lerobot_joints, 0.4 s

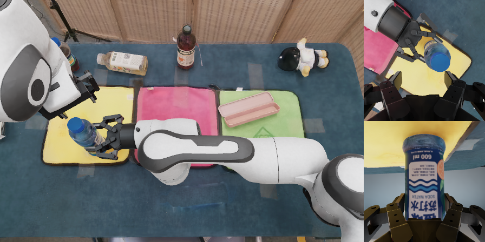R joints -32 94 70 -124 -5 182 39, 440 267 100, -4 97 -25, -100 -3 4, 59. L joints 8 -10 -7 -135 -1 125 98, 475 260 255, 0 0 -100, -63 78 0, 69. Camera 235 -11 836, 36 2 -93, 7 -100 1
{"right_j1.pos": -32.2, "right_j2.pos": 93.8, "right_j3.pos": 70.3, "right_j4.pos": -123.5, "right_j5.pos": -5.5, "right_j6.pos": 181.8, "right_j7.pos": 39.1, "right_grip.pos": 70, "left_j1.pos": 8.4, "left_j2.pos": -10.2, "left_j3.pos": -7.3, "left_j4.pos": -135.1, "left_j5.pos": -1.5, "left_j6.pos": 124.7, "left_j7.pos": 98.4, "left_grip.pos": 81}

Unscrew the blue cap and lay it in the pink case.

{"right_j1.pos": -32.3, "right_j2.pos": 94.2, "right_j3.pos": 70.1, "right_j4.pos": -122.8, "right_j5.pos": -5.7, "right_j6.pos": 181.7, "right_j7.pos": 38.5, "right_grip.pos": 24, "left_j1.pos": 8.5, "left_j2.pos": -12.9, "left_j3.pos": -6.4, "left_j4.pos": -138.2, "left_j5.pos": -1.9, "left_j6.pos": 125.2, "left_j7.pos": 99.6, "left_grip.pos": 81}
